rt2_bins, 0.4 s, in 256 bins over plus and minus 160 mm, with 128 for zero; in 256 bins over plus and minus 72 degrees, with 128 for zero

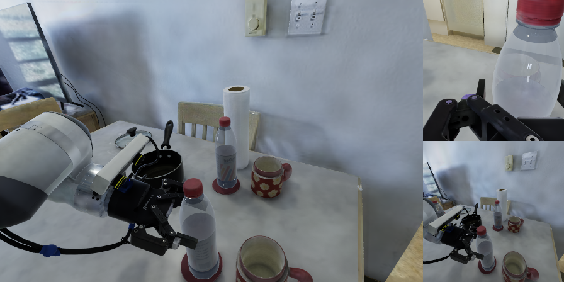R 490 -286 137, 32 -90 -31, -94 -34 0, 80. Camera 283 -453 452, 74 47 -48, 50 -86 -7

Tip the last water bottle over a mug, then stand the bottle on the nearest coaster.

0 125 139 134 128 128 128 0
